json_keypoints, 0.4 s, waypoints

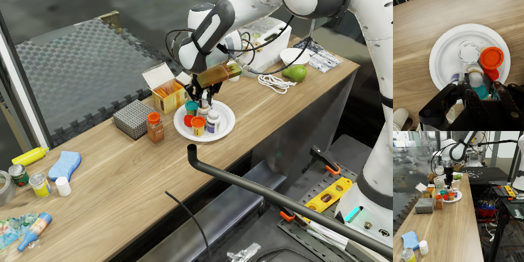R 597 14 102, -3 -1 -100, 27 96 -2, 26. Camera -88 680 912, 52 -48 -70, -68 -73 0
{"arm": {"points": [600.6, 15.3, 222.0, 591.1, -8.3, 102.5, 603.4, 36.3, 101.7]}}

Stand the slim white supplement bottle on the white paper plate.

{"arm": {"points": [602.7, 13.8, 219.3, 599.5, 2.1, 99.3, 605.8, 25.3, 99.3]}}
